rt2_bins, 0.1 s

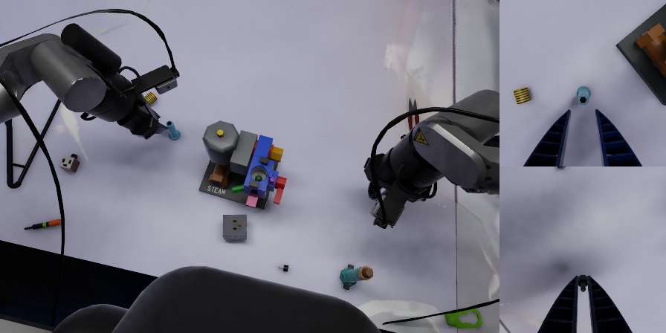R 398 -238 69, -8 6 -99, 30 95 4, 12. L 453 268 87, 25 -23 -94, -67 -74 0, 33. Camera 127 -17 776, 36 8 -93, 22 -98 0

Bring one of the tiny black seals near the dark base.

0 121 138 128 128 128 128 255 128 128 128 128 128 128 170
